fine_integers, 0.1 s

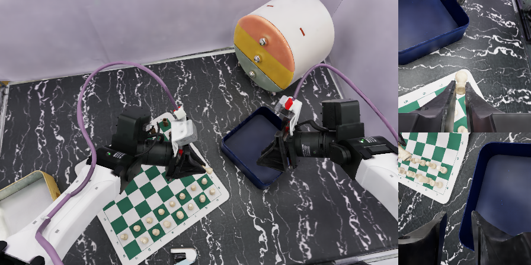R 319 -194 134, 36 77 -52, 66 -61 -45, 32. L 316 -35 143, -17 -94 -30, -95 7 31, 12. Camera 144 2 754, 39 -7 -92, -18 -98 0
31903,-19369,13413,-21523,-6447,-8346,3161,31607,-3493,14262,14772,-12577,7206,1168

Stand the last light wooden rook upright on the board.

32385,-25697,14606,-25577,-5740,-9378,7234,25655,4754,11943,17535,-14697,5832,0
